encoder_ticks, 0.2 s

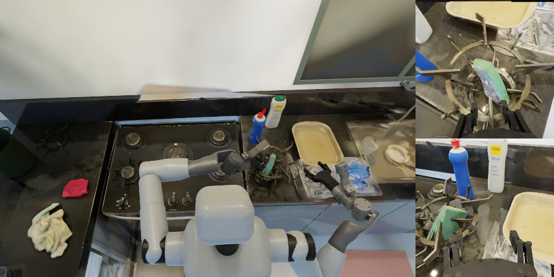R joints -19 23 58 -114 13 37 73, 368 -420 186, 87 40 -28, 42 -91 -1, 72. L joints -83 12 86 -98 -108 41 35, 417 -193 149, 38 -62 -68, -86 -52 0, 37. Camera -156 37 1229, 55 2 -83, -1 -100 -2
1835,2305,2705,749,2200,2464,2876,72,1099,2186,3028,931,821,2512,2451,37

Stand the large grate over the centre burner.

1835,2305,2705,749,2200,2464,2876,72,1126,2190,3052,929,855,2489,2439,36
